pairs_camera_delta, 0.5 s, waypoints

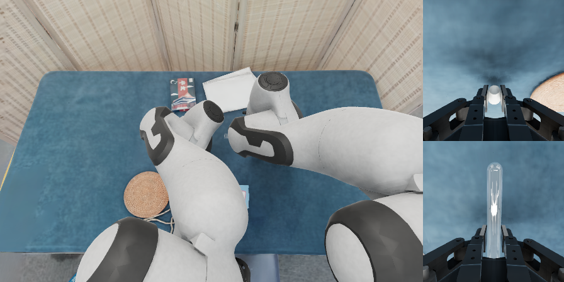R 146 -11 881, 1 40 92, -12 91 -39, 19. L -179 35 884, -57 34 75, 2 92 -40, 17. Camera 858, -1 -39 -92

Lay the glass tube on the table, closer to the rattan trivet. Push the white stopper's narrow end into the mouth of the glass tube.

R: position x=-9 y=+9 z=-4 rotation rx=-0.2 ry=-3.1 rz=-7.0 grip=-18 | L: position x=+2 y=+1 z=+4 rotation rx=+0.2 ry=+3.2 rz=-1.2 grip=+27
